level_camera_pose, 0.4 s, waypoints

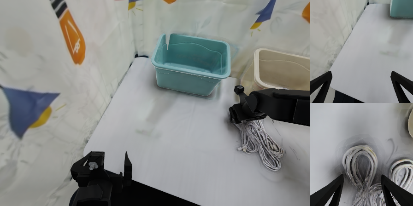R 355 533 233, 8 100 3, 98 -9 16, 61. L -139 437 71, -7 53 85, 99 12 1, 99. Base. Camera 557, 0 86 50, 100 0 0
R589633308508600503598491516061 L465609268493553585599512501099 B500500500

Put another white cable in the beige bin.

R589636308508600502598492516022
